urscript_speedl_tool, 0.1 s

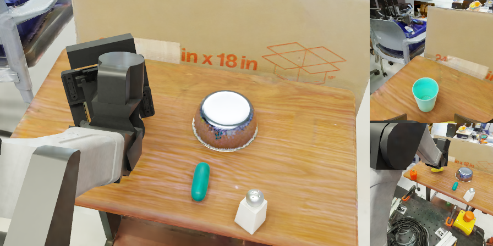R -128 576 531, -28 37 89, 95 -1 31, 74. Camera 639, 0 77 64, 100 0 0

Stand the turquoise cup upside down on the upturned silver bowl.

speedl(in_tool([-0.003, -0.006, 0.001, 0.03, -0.01, 0.00]), a=5)
rq_move(1)
